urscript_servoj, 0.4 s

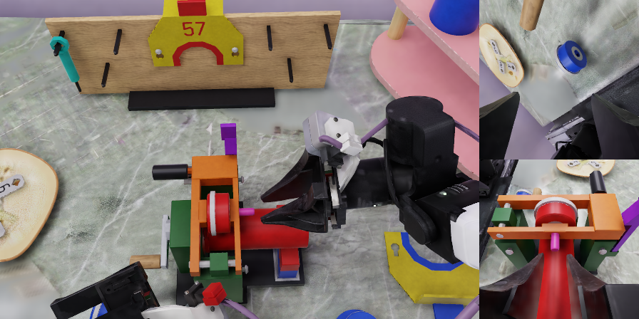R joints 21 84 41 16 -69 -26, 254 -43 169, -4 99 -16, 100 4 0, 26. L joints -82 75 53 -70 -38 -18, 117 158 132, 61 10 -79, -70 -41 -59, 82. Camera 5 -10 706, 51 1 -86, 1 -100 -1
servoj([0.3625, 1.4738, 0.7151, 0.2816, -1.2109, -0.4464]) # right
rq_move(179) # right
servoj([-1.4362, 1.3046, 0.9325, -1.2234, -0.6624, -0.3223]) # left
rq_move(14) # left

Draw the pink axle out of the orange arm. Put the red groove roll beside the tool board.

servoj([0.3611, 1.4744, 0.7099, 0.2824, -1.2103, -0.4454]) # right
servoj([-1.4631, 1.4588, 1.1695, -1.2816, -0.7509, -0.6395]) # left
rq_move(13) # left
